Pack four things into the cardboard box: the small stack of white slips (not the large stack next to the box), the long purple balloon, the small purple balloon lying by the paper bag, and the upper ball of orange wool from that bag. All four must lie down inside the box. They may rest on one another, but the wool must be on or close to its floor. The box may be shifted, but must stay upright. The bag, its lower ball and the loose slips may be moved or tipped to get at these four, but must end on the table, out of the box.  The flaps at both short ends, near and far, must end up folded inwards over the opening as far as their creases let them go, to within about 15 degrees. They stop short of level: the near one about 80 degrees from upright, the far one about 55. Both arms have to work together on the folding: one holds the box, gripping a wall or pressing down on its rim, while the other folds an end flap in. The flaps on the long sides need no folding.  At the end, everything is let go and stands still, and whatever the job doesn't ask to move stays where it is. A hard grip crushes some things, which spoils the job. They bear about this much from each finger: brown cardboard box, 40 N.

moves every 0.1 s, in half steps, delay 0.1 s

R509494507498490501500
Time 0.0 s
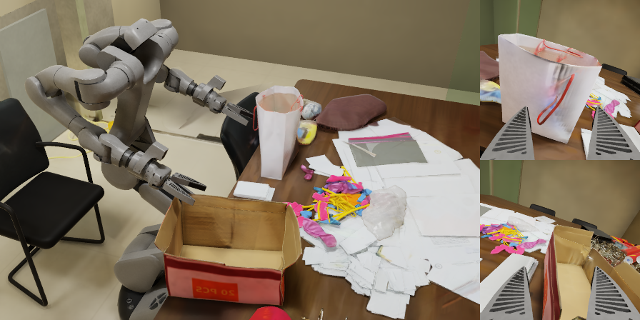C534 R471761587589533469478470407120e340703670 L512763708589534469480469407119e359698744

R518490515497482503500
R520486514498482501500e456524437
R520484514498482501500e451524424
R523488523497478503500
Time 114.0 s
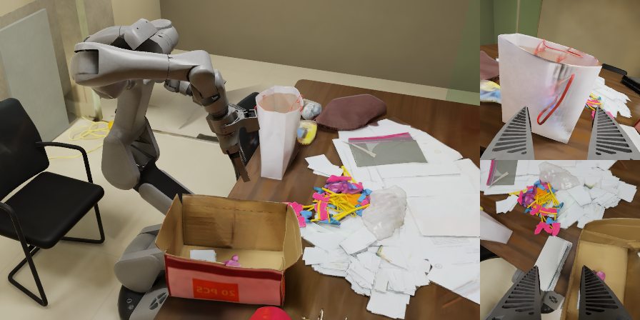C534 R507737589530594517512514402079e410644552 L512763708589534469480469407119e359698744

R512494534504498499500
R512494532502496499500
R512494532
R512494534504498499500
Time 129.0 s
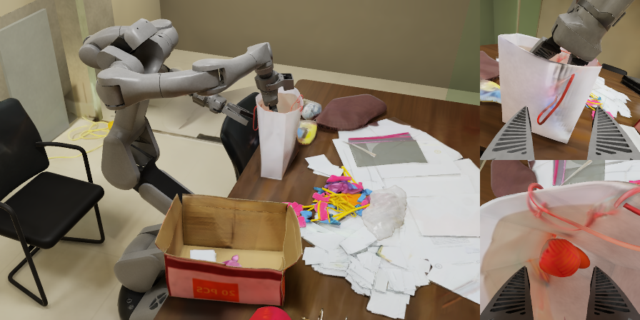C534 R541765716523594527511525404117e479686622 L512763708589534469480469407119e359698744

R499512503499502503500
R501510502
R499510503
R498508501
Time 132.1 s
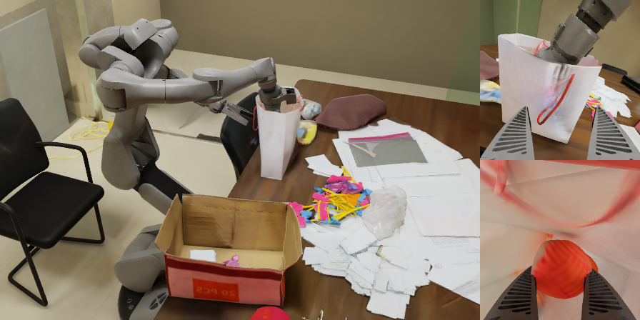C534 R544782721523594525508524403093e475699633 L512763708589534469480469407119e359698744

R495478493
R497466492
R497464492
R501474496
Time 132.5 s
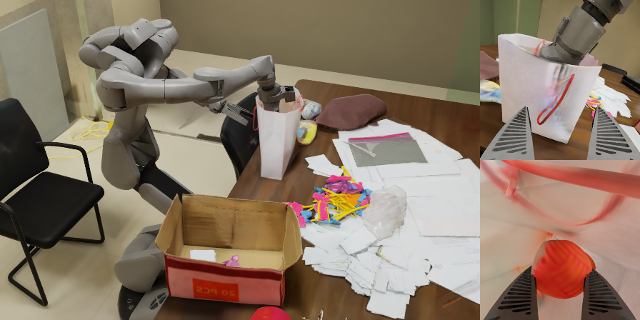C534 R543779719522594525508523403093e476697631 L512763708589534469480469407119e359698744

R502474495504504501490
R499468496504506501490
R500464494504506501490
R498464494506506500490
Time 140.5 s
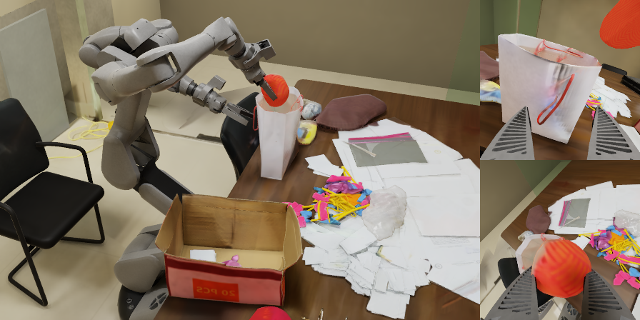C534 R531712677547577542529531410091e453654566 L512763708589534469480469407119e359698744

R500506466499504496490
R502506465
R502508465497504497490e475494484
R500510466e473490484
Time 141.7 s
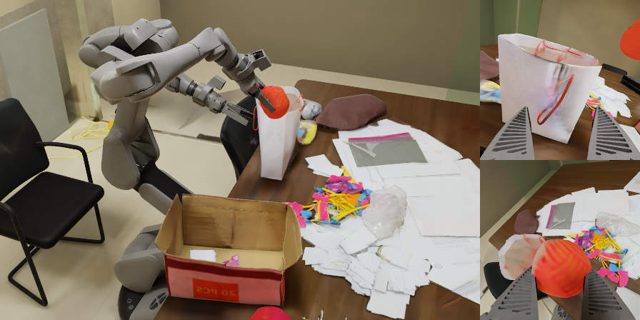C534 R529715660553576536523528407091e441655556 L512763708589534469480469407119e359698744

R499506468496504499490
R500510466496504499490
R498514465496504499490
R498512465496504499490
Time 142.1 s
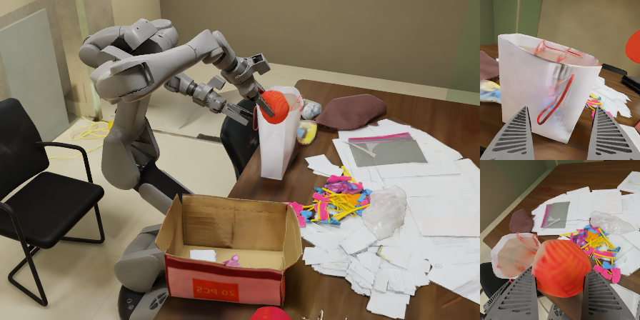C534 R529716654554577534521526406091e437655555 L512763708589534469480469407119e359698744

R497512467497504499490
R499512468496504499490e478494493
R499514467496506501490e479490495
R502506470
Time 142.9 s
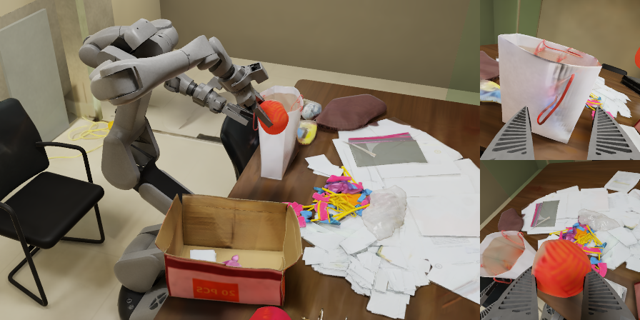C534 R527720643555579528516523404091e431656551 L512763708589534469480469407119e359698744

R499514467496504499490e480494497
R499514467496504499490e480490497
R502504470496504499490
R502506470496504499490
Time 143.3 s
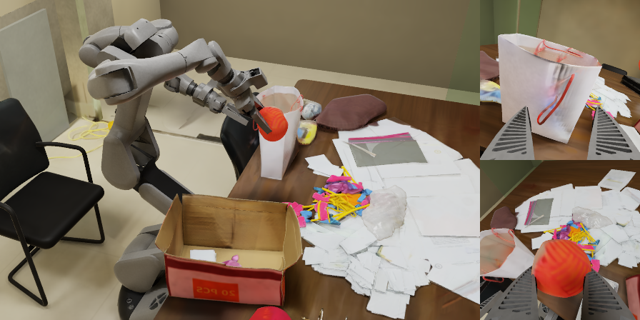C534 R527723637555580525513521403091e427656551 L512763708589534469480469407119e359698744

R499510467496506499490
R499512467496506501490
R499512467
R498514465496504501490
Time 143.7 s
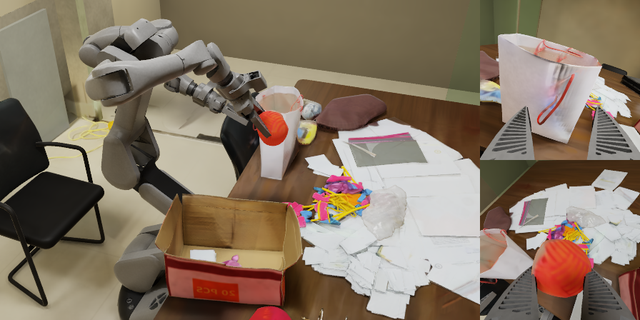C534 R526724632555581521510519402091e425656550 L512763708589534469480469407119e359698744

R499512467496504501490e482492498
R499512468496504499490e483488500
R502502470495504498490
R500504470
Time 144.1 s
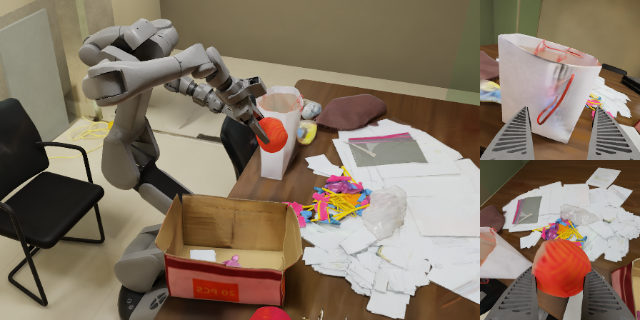C534 R526726626555582518507517402091e422656549 L512763708589534469480469407119e359698744

R499508467496504501490
R496512465497504503490
R498510465496504501490
R498510465496504501490e485494499
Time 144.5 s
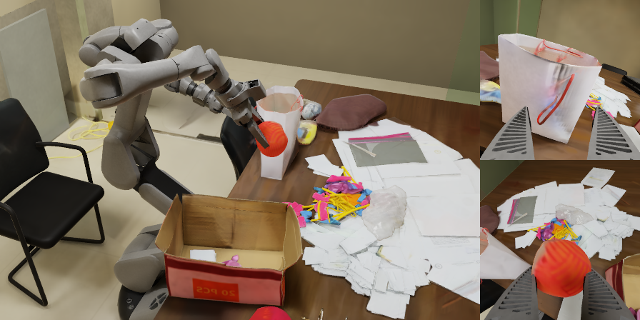C534 R525727620555582516505516401091e420657548 L512763708589534469480469407119e359698744

R499510467496504501490e485490501
R501502468496504499490
R499504468
R498508465496504501490
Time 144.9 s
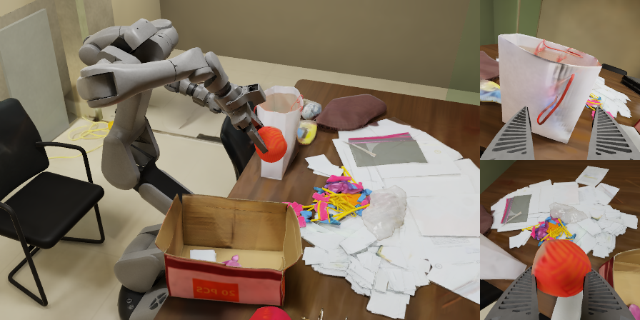C534 R524729615554583513502514401091e417657548 L512763708589534469480469407119e359698744

R498508465497504503490
R498508465497504503490
R498508465496504501490e487492500
R497510463496504501490e485492501
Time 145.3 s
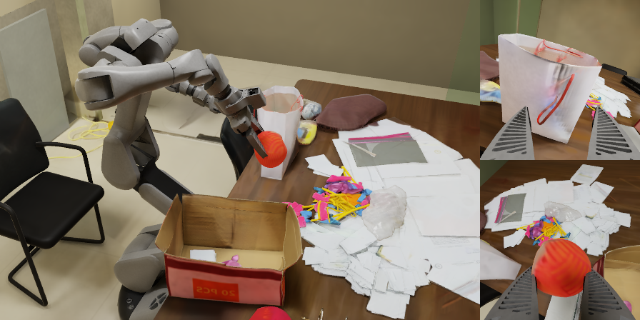C534 R524730609553584511499513401090e415658547 L512763708589534469480469407119e359698744

R501500468496504499490
R499502468
R498506465496504501490
R497506463497504503490
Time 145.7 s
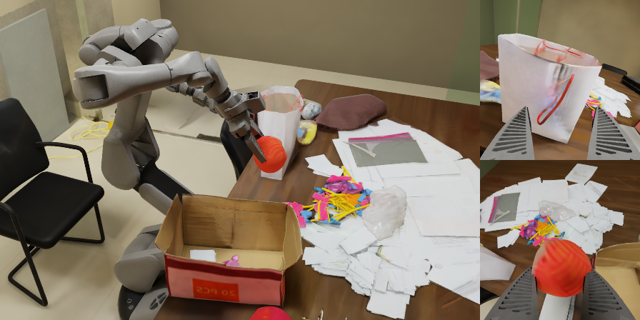C534 R523731603552585508497511401090e413657547 L512763708589534469480469407119e359698744

R497506463497504503490
R496506465e490492502
R496508465497504503490e490490502
R500498466494504502490
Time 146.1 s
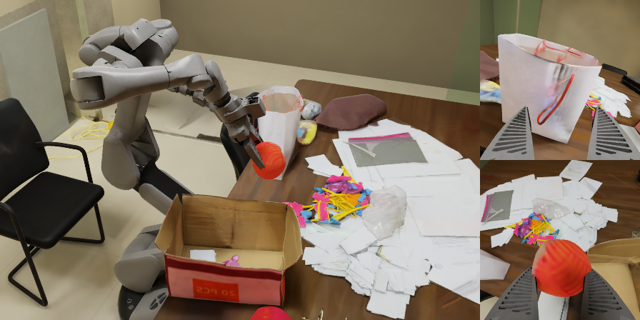C534 R522732597551586506495510401090e411658547 L512763708589534469480469407119e359698744

R499504467
R495506468497502503490
R496506465
R496504465497504503490
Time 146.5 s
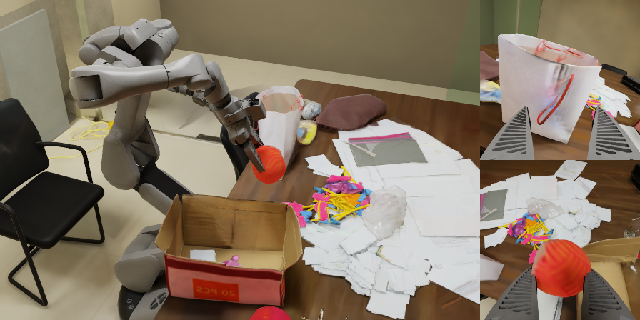C534 R522732591550587504493508401090e410657547 L512763708589534469480469407119e359698744

R496506465e492490503
R494504466499504503490e492488503
R498498465496504501490
R500500464
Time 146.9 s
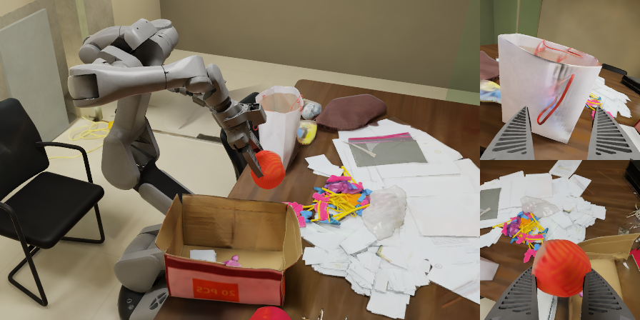C534 R521732585548588502490508401090e409656547 L512763708589534469480469407119e359698744

R498504465497502503490
R496506465498502505490
R494506466498504505490
R494508466497504503490
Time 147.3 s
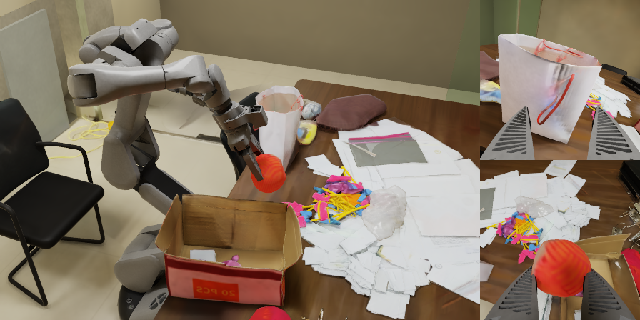C534 R521731579547588500488506401090e408656547 L512763708589534469480469407119e359698744

R494508466497502503490
R495506463497502503490
R493506464498504505490
R493508464498504505490
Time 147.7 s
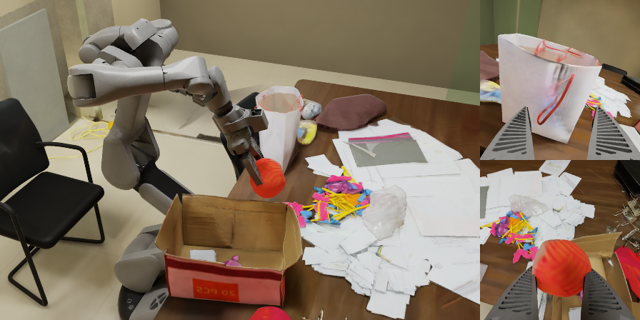C534 R520732573545589498487505401090e408656547 L512763708589534469480469407119e359698744

R493510469
R493516469497502503490
R492520467498504505490
R492520467498504505490
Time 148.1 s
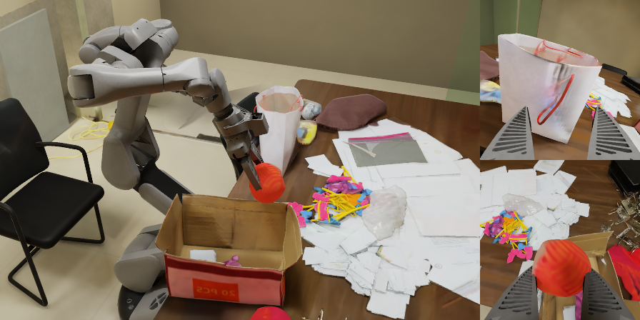C534 R520732568543590497485504401090e408657547 L512763708589534469480469407119e359698744

R494522466
R493522469498502505490
R493522469498504505490
R492522467
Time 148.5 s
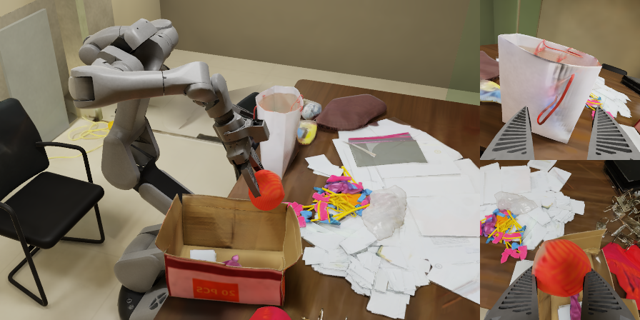C534 R519734562542591495483502402090e409657547 L512763708589534469480469407119e359698744

R492520473
R493526479499502504490
R493532481
R495536481
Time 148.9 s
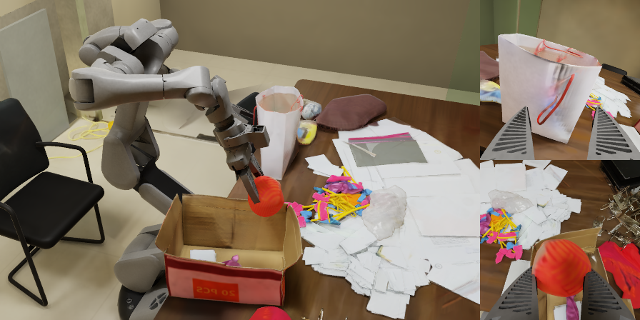C534 R519737558540591494482502402090e409659547 L512763708589534469480469407119e359698744

R493538481499502503490
R495538481
R496536482499502503490
R495536485
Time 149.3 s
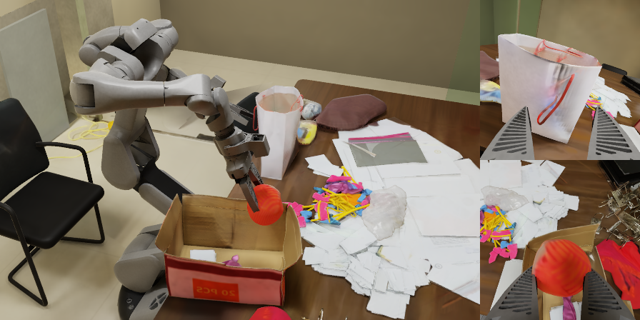C534 R518743555540592493481501402090e409661546 L512763708589534469480469407119e359698744

R495528487
R495530491
R497536492499502503490
R496540495e504506499
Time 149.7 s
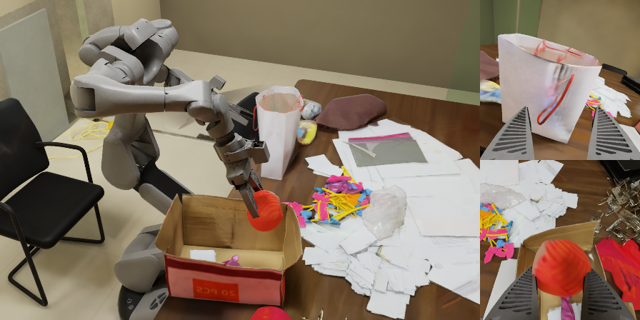C534 R518747553539592493480501402090e409663546 L512763708589534469480469407119e359698744

R496540495
R497538497
R497540497
R497540497
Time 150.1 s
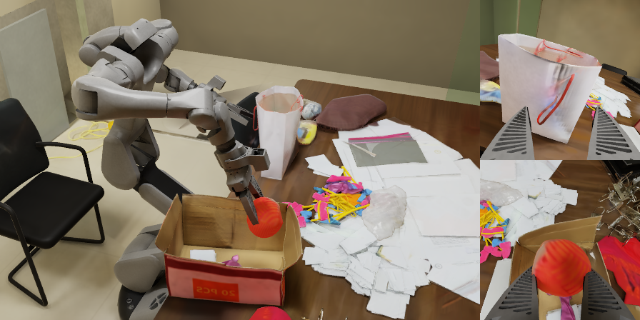C534 R518753553539592492480500402090e409665545 L512763708589534469480469407119e359698744

R495530498
R495530498
R497534497
R495540498
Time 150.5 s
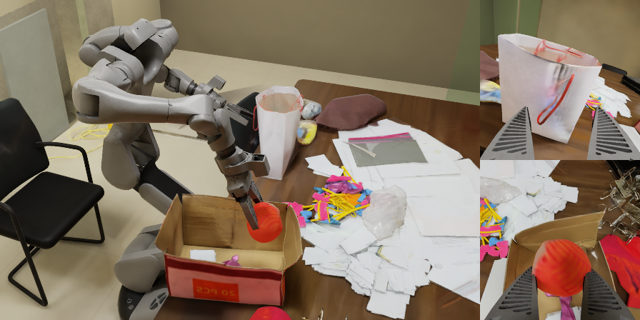C534 R518758553539592492480501402090e409667545 L512763708589534469480469407119e359698744

R495540498
R495540498
R495542498
R496542499
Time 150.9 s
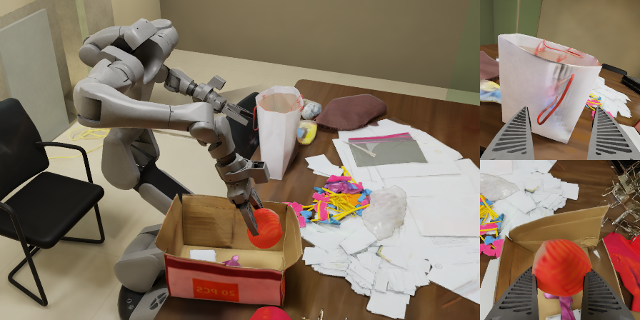C534 R519764552539592492480500402089e409669545 L512763708589534469480469407119e359698744

R494530500
R494528500
R497534497e504498501
R495540498e506498500
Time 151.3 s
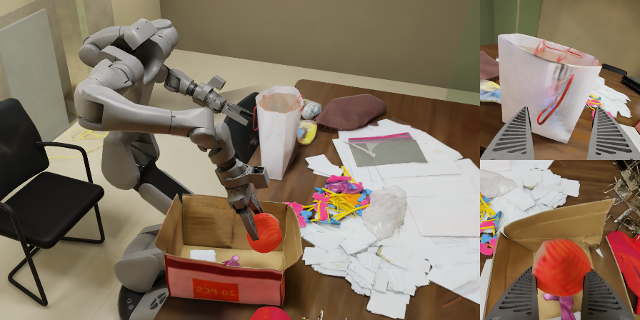C534 R518769553538592493479501402089e409670544 L512763708589534469480469407119e359698744

R499532496
R499532498
R496540499
R496540499
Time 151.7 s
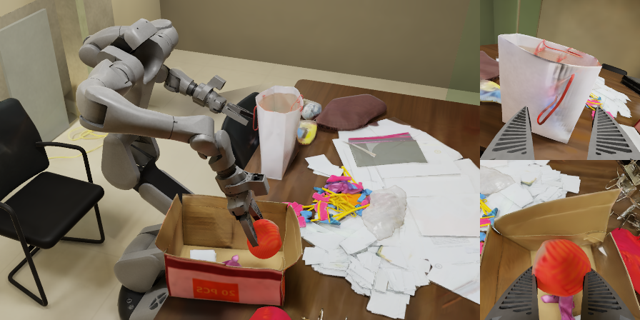C534 R519774552539592492479501402089e410671544 L512763708589534469480469407119e359698744

R494530500
R493528498
R495532498
R495534498
